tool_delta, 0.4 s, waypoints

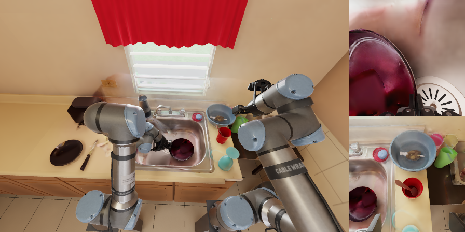R 346 500 461, 3 88 46, 100 0 -7, 88. L -31 1006 553, 47 88 -2, -88 47 3, 6. Camera 911, 1 74 67, 100 -1 0

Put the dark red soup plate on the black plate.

L501469443499500500495
